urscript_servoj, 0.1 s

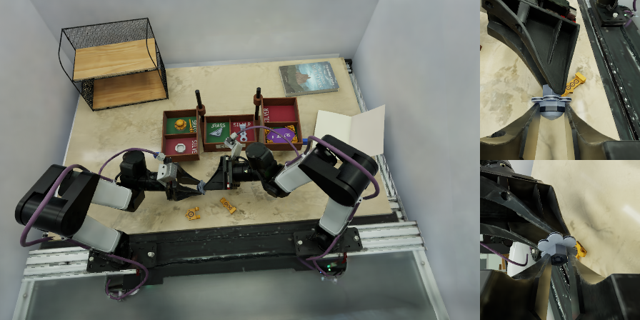R joints 44 98 27 51 -34 55, 182 40 89, 16 94 -30, 34 -34 -88, 21. L joints -19 89 13 53 72 22, 180 74 86, -5 -99 -12, -100 4 3, 28. Camera -166 -35 902, 47 -3 -88, -8 -100 -1
servoj([0.7763, 1.7087, 0.4647, 0.8939, -0.5872, 0.9537]) # right
rq_move(196) # right
servoj([-0.3278, 1.5569, 0.2224, 0.9212, 1.2590, 0.3760]) # left
rq_move(175) # left

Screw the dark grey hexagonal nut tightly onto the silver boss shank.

servoj([0.7824, 1.7010, 0.4458, 0.9294, -0.5678, 0.9326]) # right
rq_move(255) # right
rq_move(254) # left
